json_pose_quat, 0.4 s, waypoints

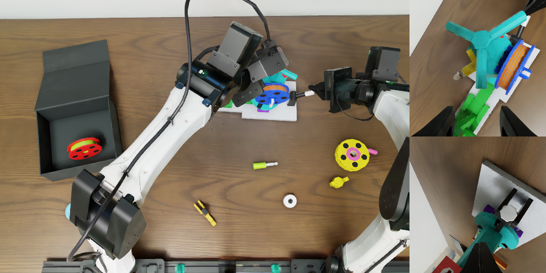R 457 -229 111, 48 52 -71, -79 -9 -61, 0. L 417 -51 244, 50 -42 -76, -83 -48 -28, 34. Camera 42 40 915, 33 2 -94, 0 -100 -2
{"right": {"position": [0.457, -0.229, 0.111], "rotation": [0.382, -0.737, 0.556, -0.039], "gripper": 0.000}, "left": {"position": [0.417, -0.051, 0.244], "rotation": [0.043, 0.789, -0.508, 0.342], "gripper": 0.034}}

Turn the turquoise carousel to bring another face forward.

{"right": {"position": [0.458, -0.229, 0.112], "rotation": [0.382, -0.738, 0.555, -0.040]}, "left": {"position": [0.427, -0.065, 0.225], "rotation": [0.038, 0.787, -0.514, 0.341]}}
